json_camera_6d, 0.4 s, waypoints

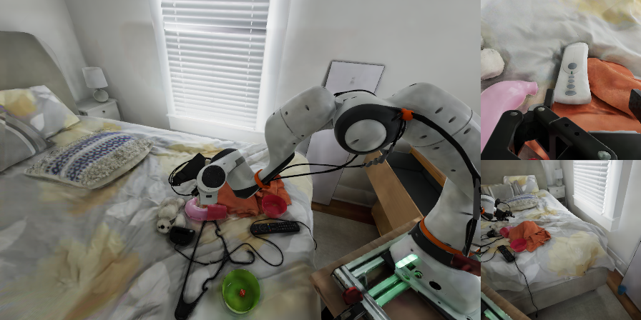R -170 108 896, -27 17 95, 66 -68 31, 80. Camera 691, 5 -83 -56
{"arm": {"position": [-0.170, 0.108, 0.896], "rotation": [-0.701, -0.710, -0.071, 0.660, -0.683, 0.312], "gripper": 0.080}}

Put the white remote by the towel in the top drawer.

{"arm": {"position": [-0.165, 0.121, 0.893], "rotation": [-0.684, -0.725, -0.078, 0.671, -0.668, 0.323], "gripper": 0.080}}
